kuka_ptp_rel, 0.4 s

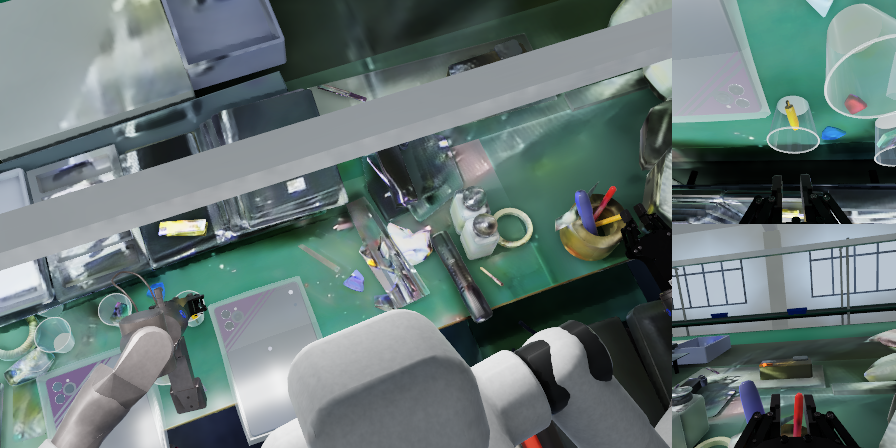R joints -48 21 51 -74 66 -30 66, 179 -607 151, 99 -4 15, -3 -100 -9, 22. L joints -42 52 59 -119 66 -42 -62, 417 134 99, 47 -19 -86, 26 96 -7, 17. Camera -58 94 1329, 36 -19 -92, -47 -88 0

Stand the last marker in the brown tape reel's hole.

R: PTP_REL {A1 -0.54, A2 -0.23, A3 0.18, A4 -0.06, A5 0.51, A6 -0.02, A7 0.46}
R: GRIP(22.3)
L: GRIP(16.5)
